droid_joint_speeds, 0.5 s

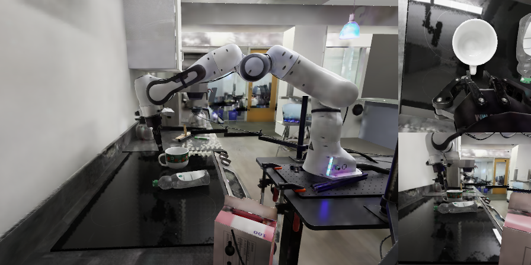R joints -13 58 2 -57 -6 105 -23, 715 -171 116, -19 -4 -98, -21 98 0, 39. Camera 563 832 442, -4 -97 -24, -100 4 0

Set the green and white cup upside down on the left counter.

[0.00, -0.01, 0.00, -0.01, 0.00, 0.00, 0.00, 0.55]
